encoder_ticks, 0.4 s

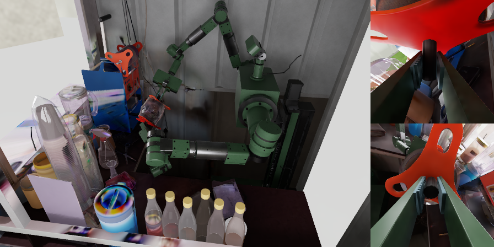R joints -112 -104 -92 111 -92 -57 32, 504 -72 235, 33 74 -59, 92 -12 37, 18. L joints -11 75 66 -101 61 78 -115, 564 54 129, 62 -76 20, -36 -50 -79, 17. Camera 185 1125 905, 11 -82 -56, -99 -14 0
770,864,1003,3310,997,1404,2416,18,1926,2906,2802,901,2741,2941,745,17

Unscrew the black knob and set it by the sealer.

769,864,1001,3310,997,1400,2288,0,1927,2906,2802,901,2741,2941,745,0
